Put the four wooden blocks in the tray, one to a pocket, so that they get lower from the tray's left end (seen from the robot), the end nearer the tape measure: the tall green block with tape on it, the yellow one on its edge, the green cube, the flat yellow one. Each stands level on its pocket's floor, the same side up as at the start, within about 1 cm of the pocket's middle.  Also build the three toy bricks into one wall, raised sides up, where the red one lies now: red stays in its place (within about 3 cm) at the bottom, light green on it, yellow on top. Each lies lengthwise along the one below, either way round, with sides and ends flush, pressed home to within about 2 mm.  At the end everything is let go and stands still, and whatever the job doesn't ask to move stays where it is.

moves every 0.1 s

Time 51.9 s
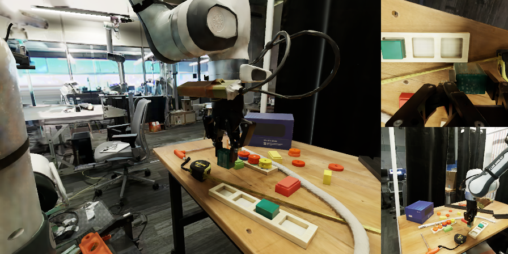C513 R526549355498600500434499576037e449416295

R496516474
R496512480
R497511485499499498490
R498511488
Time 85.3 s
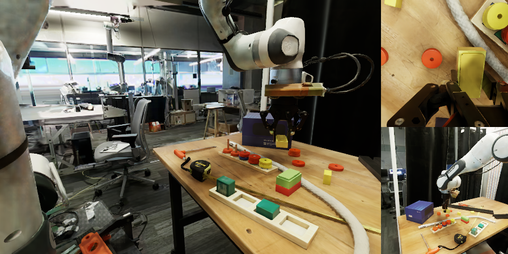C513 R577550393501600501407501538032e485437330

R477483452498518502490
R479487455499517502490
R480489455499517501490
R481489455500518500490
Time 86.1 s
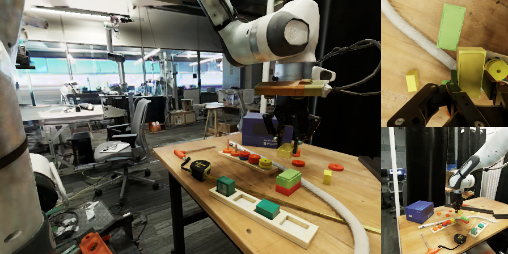C513 R569549368499600499427500568032e476427319

R486493464500514499490
R489495469500512499490
R491497474500511499490
R494496480500508499490
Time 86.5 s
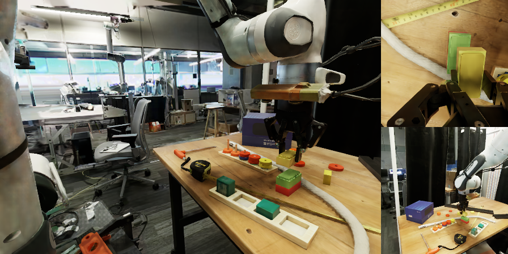C513 R566551359499600500436499577032e474425315

R496497486500505499490
R498498490
R499498493
R500498494
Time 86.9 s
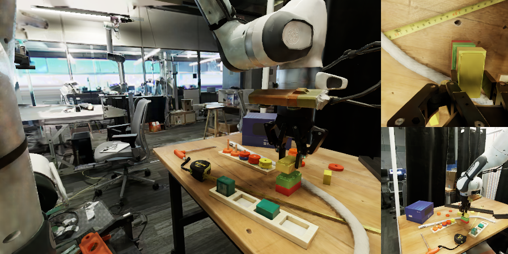C513 R565554356499600500439499579032e473424315

R501498496
R502499497
R503499498
R504500499
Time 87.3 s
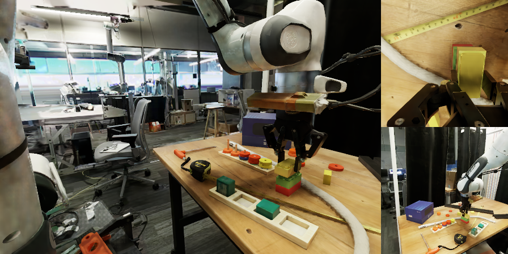C513 R564555355499600500439500579032e473424315

R504498499
R505497500
R506496500
R506496501
R506496501
R506496501
R506496501
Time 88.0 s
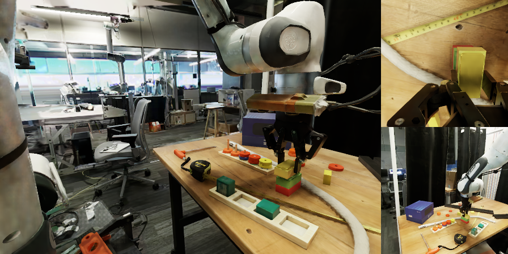C513 R564556355500600500439500579032e473424315

R505496501
R504496501
R502498501
hold
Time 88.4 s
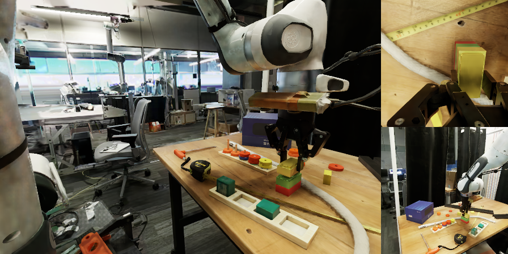C513 R566554355501600500439500580032e473424315

hold
hold
hold
hold
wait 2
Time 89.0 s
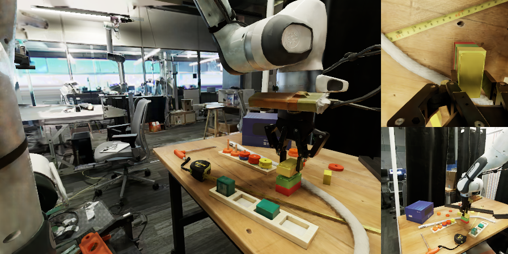C513 R565555355500600500439500579032e474425315

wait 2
R501501500
R501503501
R501504501
R501505501
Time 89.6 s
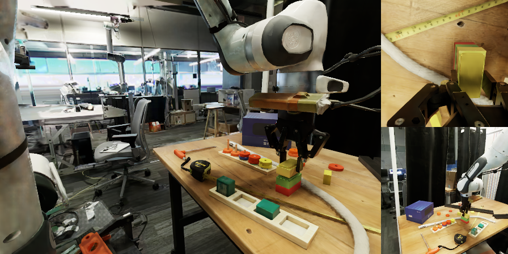C513 R565555355499600500439500579032e474425315

R501505501
R501505501
R501504501
R502502501
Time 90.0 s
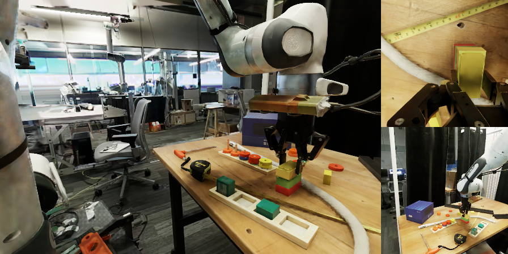C513 R565556355499600499439500579032e474425316

R502501502
R502501502
R502501501
R502501501
R501501501
R502501501
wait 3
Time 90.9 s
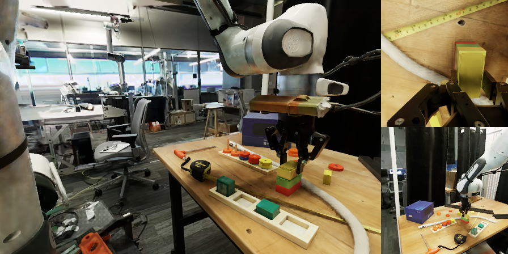C513 R566556355500600500439500579032e475425316

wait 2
R499501500
R500501501
R501501501
R502501502
R502501502
R502501502
R502501502
R502501502
R502501501
hold
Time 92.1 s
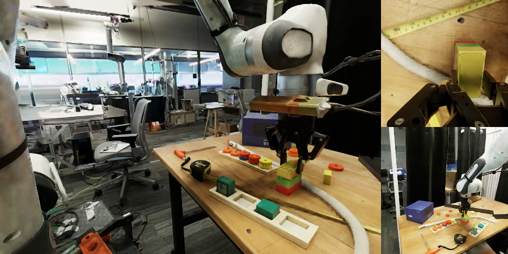C513 R566557356500600500439500579032e475426316

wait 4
R499502499
R499503499
R499505499
R498507499
R498508499
R498510499
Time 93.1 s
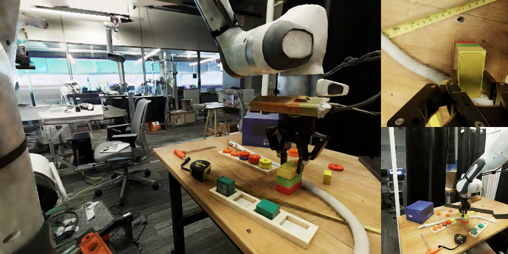C513 R566557356500600500439500579032e475426316

R498512499
R497513498
R497510498
R497510498
R497510498
R497510499
R497510498
R497510498
R497510498
R497510499
R497510498
R497510498
R497510498
R497510498
R497510498
R498505499
R498501499
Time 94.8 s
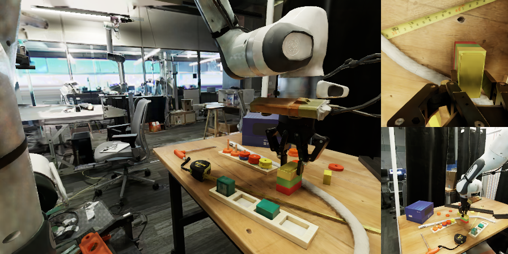C513 R566558356500600500439500579032e476426317

R498501499499500500520
R498501499499500500520
R498501499499500500520
R499499499499500500512
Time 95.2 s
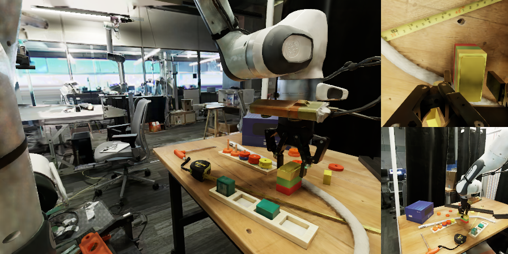C513 R566559356499600500439500579050e476426317

R500496500
R501494501
R500494500
R499495500
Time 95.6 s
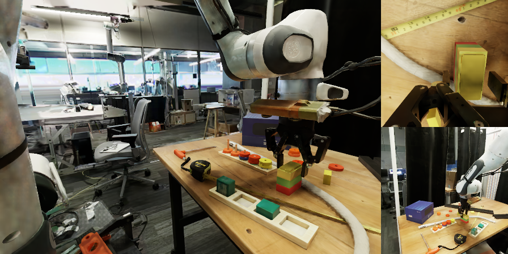C513 R567559356499600500439500579052e476427317

R498496499
R497497499
R497497499
R497497498
R502485499
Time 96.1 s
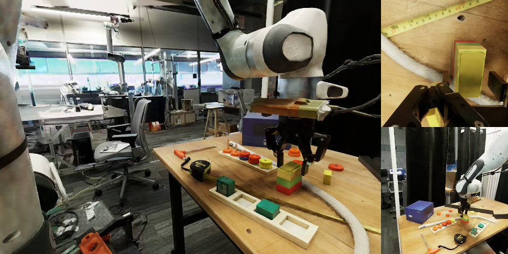C513 R567558357500600500439500579052e476426317

R507473499
R521472502500496501484
R534474504500492501484
R543482505500488501487
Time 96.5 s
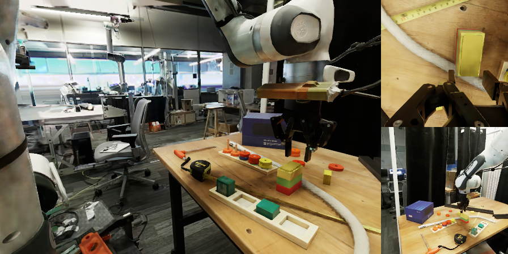C513 R572549358501600500436500577037e475426316

R549496505499486501500
R552509507499485502500
R549517509499486502500
R542526510500487503500
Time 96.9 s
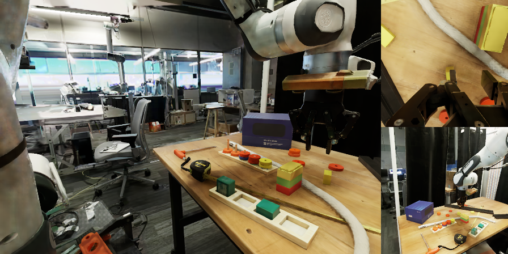C513 R584546358502600499427502569035e481430319

R533529511501489503500
R526529511502490503500
R520525510502492503500
R514522510503494503500
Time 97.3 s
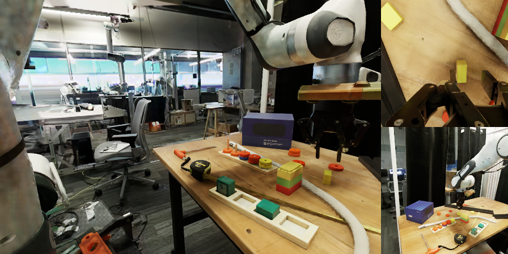C513 R591552359502600497422503562035e488435322

R510520509503496503500
R508519508503497503500
R507519507503498502500
R506518507503498502500
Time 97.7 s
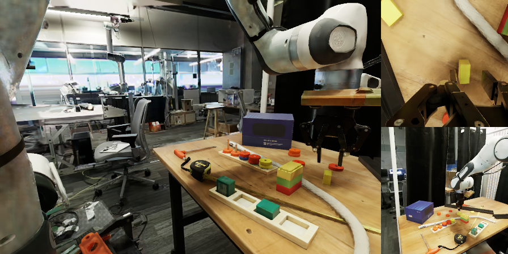C513 R592555359501600497421503561035e490437323

R505518507503498502500
R505518507504498502500
R506515507504498501500
R506513507504498501500
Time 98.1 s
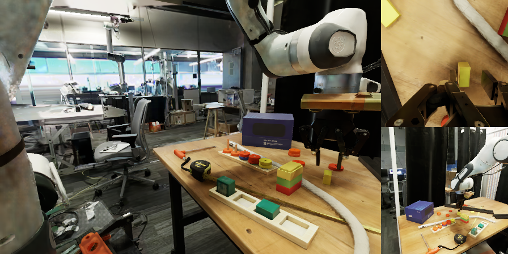C513 R591557359500600496421502561035e491438324

R507511507504498501500
R507511507504498501500
R507511507504498501500
R506511507504499501500
R506510505503499500500
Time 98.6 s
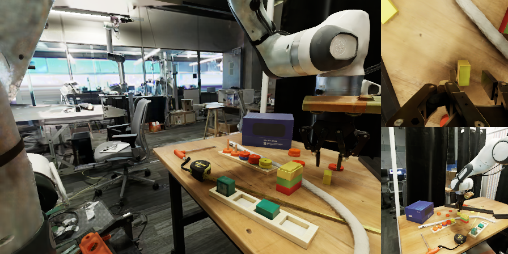C513 R592558360499600499420500560035e492439324

R505507503
R503504502
hold
R500498501
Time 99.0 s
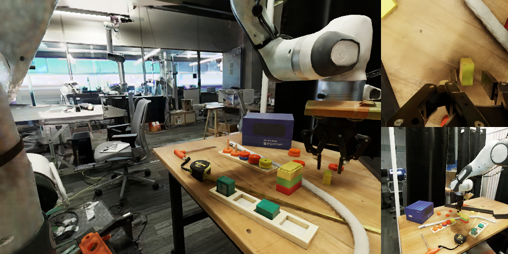C513 R593560361500600500420500560035e493440325

R499497500
R498498500
R498499499
R498499499
R498499499
R498499499
R498499499
R498499499
R498503499
R498508499
R498512499
R498516499
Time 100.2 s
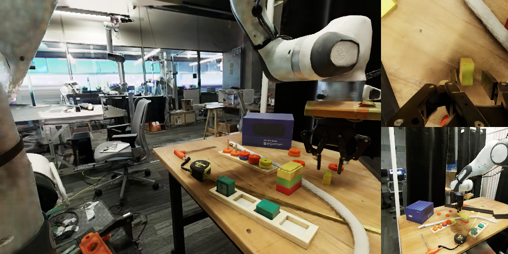C513 R593561361500600500420500560035e493440325

R499516500
R500515500
R501511500
R501508500
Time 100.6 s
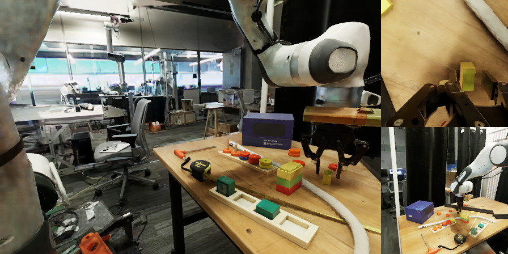C513 R593564361500600500420500560035e494441325

R501505501
R501504501
R501504500500500500465
R501503500500500500465
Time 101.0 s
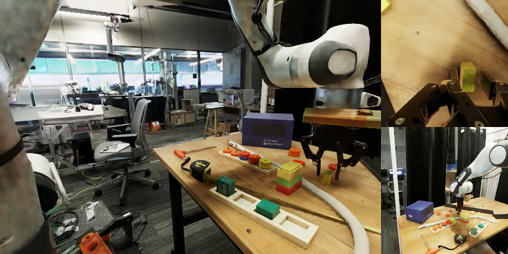C513 R593565361500600500420500560026e494442325

R501502500500500500469
R501501500500500500479
R500500500500500500484
R500500500500500500484
R500500500500500500484
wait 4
R500484500
R500469500
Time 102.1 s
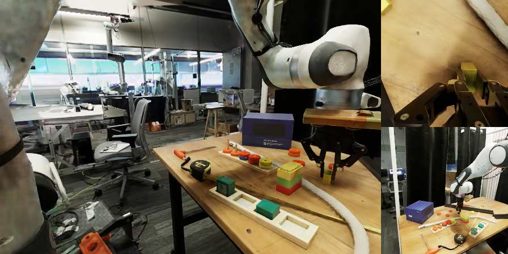C513 R593564361500600500420500560016e494441325

R494447498500501500490
R486429495499503501490
R470438487499504502490
R457454481498505502490
